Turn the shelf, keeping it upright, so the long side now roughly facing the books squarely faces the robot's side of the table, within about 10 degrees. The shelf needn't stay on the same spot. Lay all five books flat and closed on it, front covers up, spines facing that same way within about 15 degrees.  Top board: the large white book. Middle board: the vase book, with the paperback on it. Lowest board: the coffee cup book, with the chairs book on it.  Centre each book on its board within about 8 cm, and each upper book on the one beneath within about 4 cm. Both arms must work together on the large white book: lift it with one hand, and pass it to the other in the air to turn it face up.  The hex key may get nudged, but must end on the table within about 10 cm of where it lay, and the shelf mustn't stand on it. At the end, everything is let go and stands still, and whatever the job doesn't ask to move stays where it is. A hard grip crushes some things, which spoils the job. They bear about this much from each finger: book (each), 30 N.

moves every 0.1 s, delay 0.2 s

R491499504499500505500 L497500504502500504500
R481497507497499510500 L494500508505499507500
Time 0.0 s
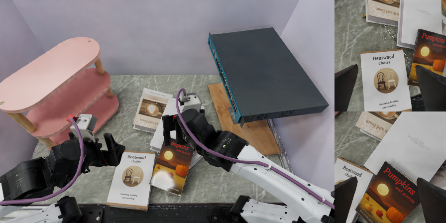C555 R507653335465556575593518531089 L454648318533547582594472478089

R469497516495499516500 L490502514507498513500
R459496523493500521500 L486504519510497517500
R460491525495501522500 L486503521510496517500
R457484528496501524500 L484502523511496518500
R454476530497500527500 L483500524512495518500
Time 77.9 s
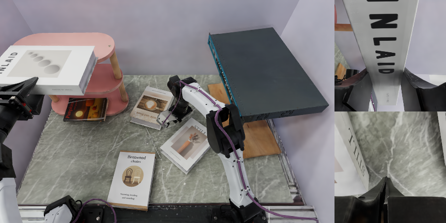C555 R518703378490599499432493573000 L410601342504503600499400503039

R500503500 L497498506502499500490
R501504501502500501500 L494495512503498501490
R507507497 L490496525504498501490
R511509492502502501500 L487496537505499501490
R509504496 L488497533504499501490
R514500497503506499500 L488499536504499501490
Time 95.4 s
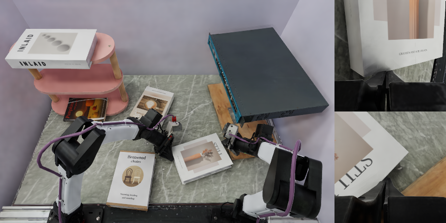C555 R559700346429548552545475585000 L506705328576560475522440423000

R482459496525485513500 L499457515533504501500
R483459499527486512500 L499457517534505501500
R484459503529486510500 L500457520534505500500
R485460505530487509500 L501457522534506499500
R486462506529488507500 L502457524532506498500
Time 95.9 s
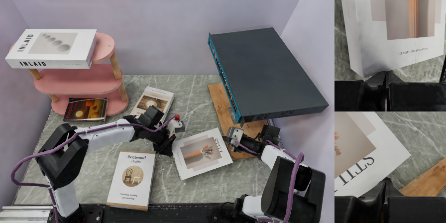C555 R557690347422531554537454580000 L504695330571570491522467408000

R487464506527488505500 L503458525531506496500
R488468506524489504500 L504459525528506495500
R487471505522490503500 L505461523526505495500
R487476504520491503500 L505464523524505495500
R486478503519491502500 L504465522523504495500
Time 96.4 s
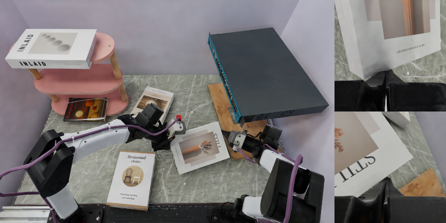C555 R555683350418518555533435569000 L502690334568573503516489402000

R486478504518490501500 L505465521523505495500
R486478503518490500500 L505464521523505494500
R486479503519490499500 L505464522524505494500
R486482502519490498500 L505465522524505494500
R485483502521490496500 L504465525526506494500
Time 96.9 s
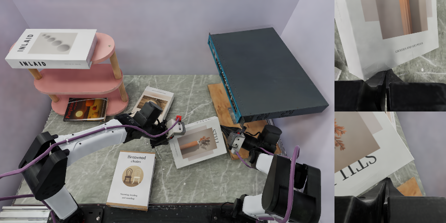C555 R554679353417508556530423556000 L500686339566574513512506401000

R484481503523491495500 L503465527528506494500
R482482504526491492500 L501465529530507495500
R481484505527491491500 L500465531533507494500
R480486505529492489500 L499465532535508494500
R480488506531493487500 L500464533536508494500
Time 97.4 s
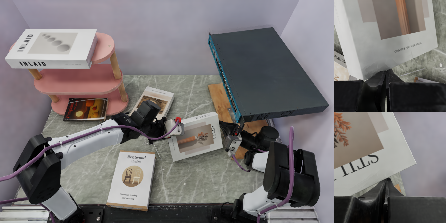C555 R551677356416503554523412541000 L498683344564573523505526404000

R480489506532494485500 L501463532537508493500
R481488506533495483500 L502462530537507493500
R482488503534495482500 L503462526536507492500
R483489501534496481500 L504462522536506493500
R485493497532496482500 L506464516534506492500
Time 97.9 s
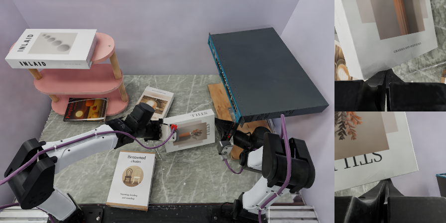C555 R547676359415502553508402516000 L494682350563567538496552414000

R485495494530496482500 L507466511533505492500
R488501489527496484500 L510472503529505492500
R490504487524497485500 L513476497526505492500
R491506489519496489500 L514480495521505492500
R491505491515496492500 L514481496517505492500
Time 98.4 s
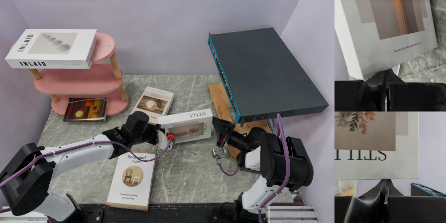C555 R545677358416504554489401490000 L491683352563558551492571430000

R490504492511494495500 L512483497512505492500
R490502491509494496500 L512485496510505492500
R490498492509493497500 L512486496508505492500
R491497492507493498500 L510488494507505493500
R493499493506493498500 L509491493505505494500
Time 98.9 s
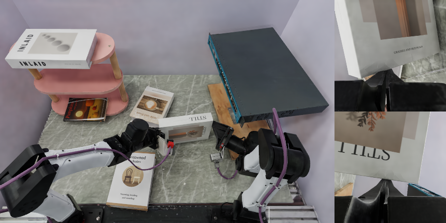C555 R545681357417506556483403485000 L492683352564553556492577436000

R493500493505493499500 L508492492504506494500
R494499494505494499500 L507493492504506495500
R495498494504494499500 L506493492503506495500
R495496494505494499500 L506493492503506495500
R495496494504494499500 L506493492503505495500
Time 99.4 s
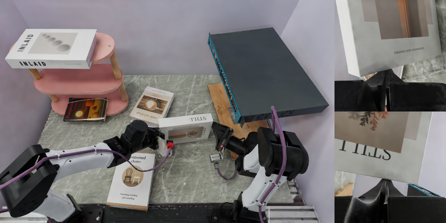C555 R546682357417506556483403485000 L492683352564551557493578438000

R495496494504494499500 L506493492502505495500
R495496494504494499500 L506493492502505496500
R495496494504494499500 L506493492502505496500
R495497494504494500500 L506493492502505496500
R495497495503495500500 L507493493501505496500
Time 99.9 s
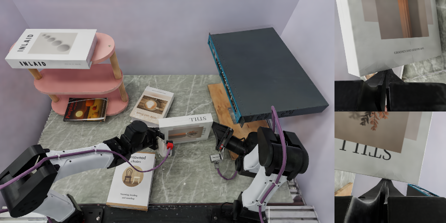C555 R545682357417506555482403483000 L491683352565550557493579439000

R497497497503497500500 L508493495501505497500
R498497499502498500500 L508494496501504497500
R498497499 L508494497501504497500
R498497500 L508494498501503497500
R498497500 L508494498501503497500
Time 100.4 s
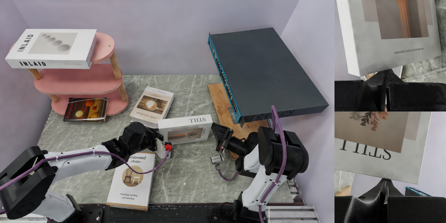C555 R545682356415505552483403482000 L491683351566549557493579439000

R498497500 L508494498501503497500
R498497500 L508494498501503497500
R498497500 L507494498501503497500
R498497500 L508494498501503497500
R498497500 L508494498501503497500
R498497500 L507494498501503497500
R498498500 L507494498501503497500
R499498500 L507494498501503497500
R499498500 L505495499501503497500
R500499500 L503497499501504497500
R500499500 L501498499501503497500
R502500500 L499499499501503498500
R504500501 L495499500
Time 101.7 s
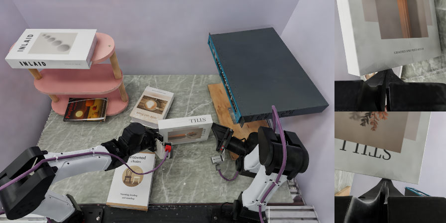C555 R545682355415505552483403481000 L491683350567548556493580440000

R507500503501501500500 L493500501
R511500505501504500500 L488500501
R515499507500507499500 L483500503
R516499508500509499500 L481500505
R518500510499510499500 L479501508500495501500
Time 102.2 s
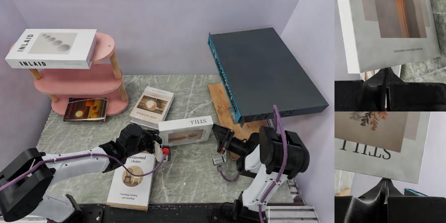C555 R545682354413504549485403480000 L491683347572546551492580440000

R522499510499512500514 L473501508499492502500
R526498509498513500505 L467503506498489502500
R538494508498518501511 L457505502494487504500
R549490507498522501500 L449508500490485506500
R559487507498526501528 L449511502483484510500
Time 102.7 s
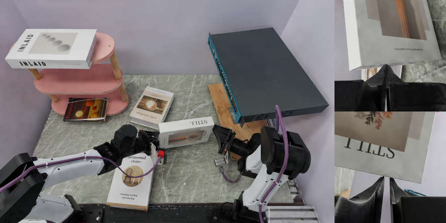C555 R547681352412503548486403480004 L491678344578541547493581442000

R562486506497528502521 L451518502475483514500
R554490506496526502523 L463517504469484516514
R546496506495523502509 L472505509468484516506
R534501508495519502506 L481497510467484516515
R528505510495517503500 L483502508464483519506
